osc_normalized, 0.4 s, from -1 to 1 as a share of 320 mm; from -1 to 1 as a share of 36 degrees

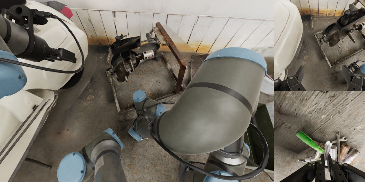R 289 9 71, -23 -14 -96, 51 -86 0, 10. L 372 340 617, 49 2 -87, 0 -100 -2, 88. Camera 73 0 939, 49 10 -87, 11 -99 -5

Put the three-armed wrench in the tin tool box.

[0.004, 0.003, 0.066, 0.000, 0.000, 0.000, 0.99, 0.000, 0.000, 0.000, 0.000, 0.000, 0.000, -1.00]
